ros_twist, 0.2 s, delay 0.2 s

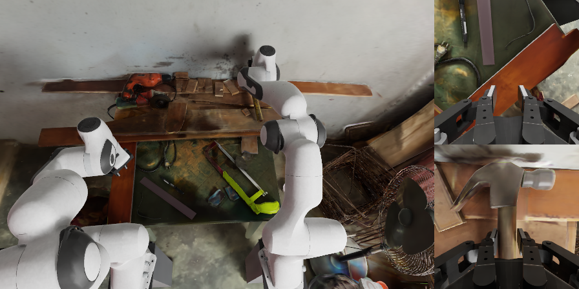R 828 -269 101, 22 3 -98, 5 -100 -2, 26. L 320 349 192, 1 0 -100, -78 63 0, 31. Camera -168 -15 1196, 51 -3 -86, -4 -100 2

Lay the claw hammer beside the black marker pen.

right_twist: {linear: {x: 0.001, y: -0.002, z: 0.004}, angular: {x: 0.00, y: 0.00, z: 0.00}}
right_gripper: {position: 0.000}
left_twist: {linear: {x: 0.000, y: 0.000, z: 0.000}, angular: {x: 0.00, y: 0.00, z: 0.00}}
left_gripper: {position: 0.031}
